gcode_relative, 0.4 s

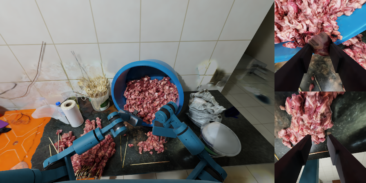R 451 -166 89, 1 0 -100, -15 -99 -1, 31. L 593 -8 115, 54 -41 -74, -59 -80 1, 32. Base. Camera 60 0 798, 77 -1 -63, 0 -100 1

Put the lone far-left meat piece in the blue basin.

T1 G91 G1 X0.0 Y0.0 Z0.0 A0.0 B0.0 C0.0 S30.9
T2 G91 G1 X39.8 Y-38.5 Z-29.9 A-1.7 B-3.0 C-2.3 S26.2
M100 (base) 0.2 -0.2 0.0
